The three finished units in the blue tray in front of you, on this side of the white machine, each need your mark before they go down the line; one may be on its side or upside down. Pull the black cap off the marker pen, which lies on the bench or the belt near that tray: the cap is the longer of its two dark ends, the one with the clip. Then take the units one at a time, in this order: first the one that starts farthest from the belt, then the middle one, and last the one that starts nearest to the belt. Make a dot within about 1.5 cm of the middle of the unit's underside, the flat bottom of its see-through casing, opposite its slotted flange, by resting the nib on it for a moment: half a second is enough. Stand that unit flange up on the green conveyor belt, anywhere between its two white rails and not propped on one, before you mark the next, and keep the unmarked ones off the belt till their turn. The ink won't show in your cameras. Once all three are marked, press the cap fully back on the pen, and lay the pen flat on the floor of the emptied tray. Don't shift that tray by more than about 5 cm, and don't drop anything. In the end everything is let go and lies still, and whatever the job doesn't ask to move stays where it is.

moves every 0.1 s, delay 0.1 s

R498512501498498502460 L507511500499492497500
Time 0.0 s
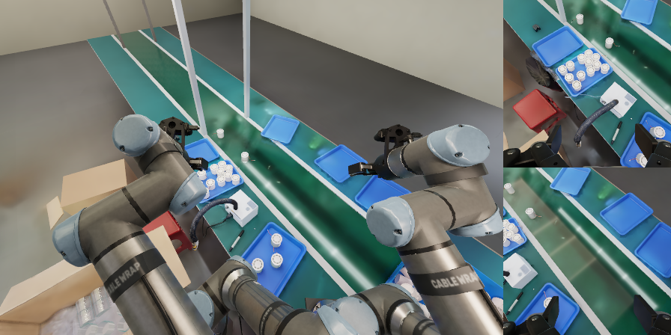C550 R592630353501588548600501495088 L449629357501587549600502494087

R495523503496496503460 L514522499497485495500
R491545506493493506460 L527541498495471490500
R488563508490490508490 L538557497493460486500
R485578510488488510463 L546569497492451483500
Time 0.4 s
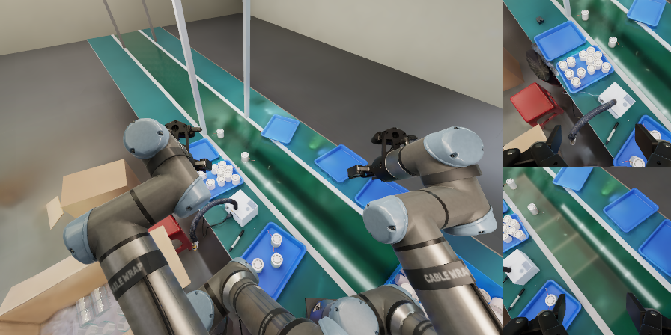C550 R591635353498589545600504498066 L452633357499588548600498506087

R483587510487487511479 L551576496491445481500
R482592511486486512489 L553581496491442480500
R481595511486485513489 L556584496490440480500
R481596511485485513500 L558587495490438479500
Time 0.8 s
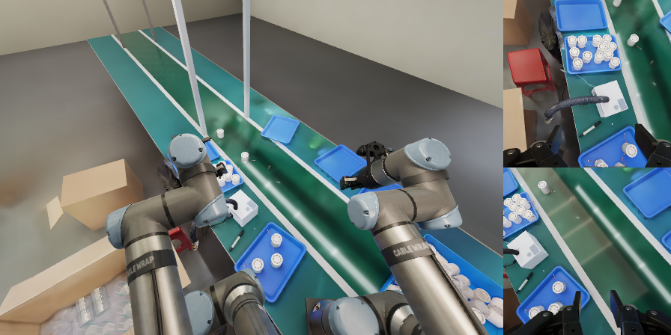C550 R587655356486593534599512508038 L464650357495591540588485546087

R481597510485485513500 L559589495489437479500
R481597510485485513500 L561591494489436479500
R481597510485485513500 L562592494489435478500
R481597510485485513500 L562592494489435478500
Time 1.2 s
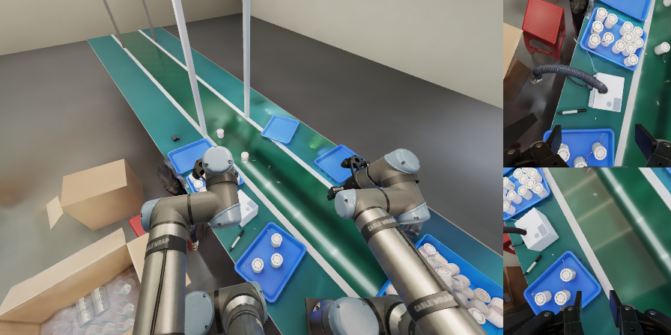C550 R582678358473594519596524518037 L476669357494595530553478582087

R482597510485485513500 L562592494488434478500
R482597510485485513500 L562591494488435478500
R482597510485485513500 L562590494488436478500
R482595510485486513500 L560588494489438479500
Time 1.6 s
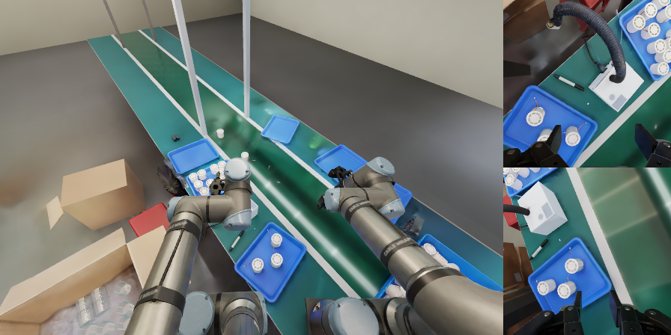C550 R578702361462592503590536526037 L491690356499598520500480598087

R482592510486486513500 L558585494489440480500
R485578509488488511500 L550573494490448483500
R487566508490490509500 L542562495492456485500
R491545505493493506500 L529543496494470490500
